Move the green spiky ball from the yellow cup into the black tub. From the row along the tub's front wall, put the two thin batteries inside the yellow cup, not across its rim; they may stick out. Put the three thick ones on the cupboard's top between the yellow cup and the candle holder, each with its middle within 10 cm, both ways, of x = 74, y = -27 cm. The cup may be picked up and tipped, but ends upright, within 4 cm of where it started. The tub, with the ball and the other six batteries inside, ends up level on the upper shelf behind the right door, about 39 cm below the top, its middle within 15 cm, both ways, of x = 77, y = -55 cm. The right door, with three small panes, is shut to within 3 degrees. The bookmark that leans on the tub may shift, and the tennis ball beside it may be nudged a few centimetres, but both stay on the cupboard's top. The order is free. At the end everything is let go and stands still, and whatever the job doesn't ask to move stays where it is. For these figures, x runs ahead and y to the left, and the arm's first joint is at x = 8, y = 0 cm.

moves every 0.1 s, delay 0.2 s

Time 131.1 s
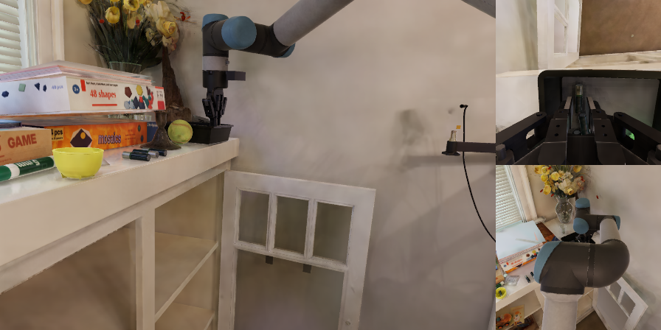C510 R475517490503600509469509405017

R500504500
R501509500499500500500
R501513500
R501517500
R501518500
R501518500
R501516499
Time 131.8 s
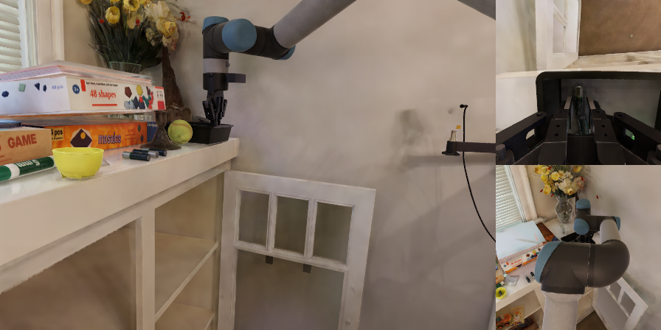C510 R476520491503600508469508405017

R500515499
R500511499
R500509499
R500506499
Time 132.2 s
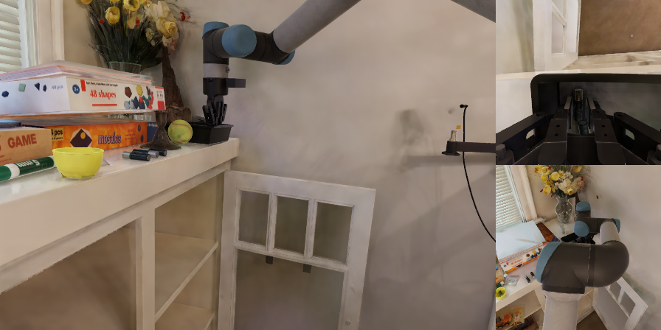C510 R476522491503600508469508405017

R500505499
R500504499500500500483
R500504499500500500483
R500503499500500500483
